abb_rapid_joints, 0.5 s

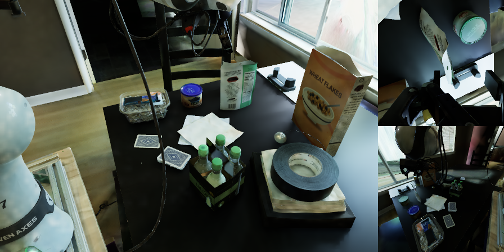R joints 49 25 -30 -112 19 159 41, 680 238 269, 43 9 -90, 45 84 30, 62. Camera 158 -402 621, 37 66 -65, 86 -52 -3
MoveAbsJ [49.5,24.6,-30.4,-112.5,18.5,158.8,41.0], vmax, fine, tool0;
g_MoveTo 61.9;

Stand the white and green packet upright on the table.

MoveAbsJ [52.0,20.2,-32.8,-116.4,16.1,156.1,42.5], vmax, fine, tool0;
g_MoveTo 61.8;
